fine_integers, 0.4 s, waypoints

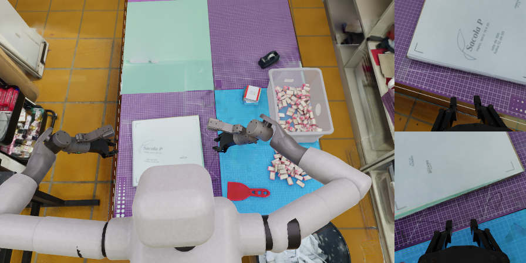R 378 -115 83, 14 55 -82, 97 -26 -1, 30. L 378 309 83, 19 -54 -82, -94 -35 1, 28. Camera -47 -38 1233, 39 0 -92, -4 -100 -2
37820,-11503,8340,-21385,-16321,-6608,2973,37804,30906,8284,22225,-15431,6915,2812

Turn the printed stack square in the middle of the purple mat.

36145,-13317,12608,-21044,-16066,-7237,7219,37009,33062,12326,21912,-15171,7518,7235
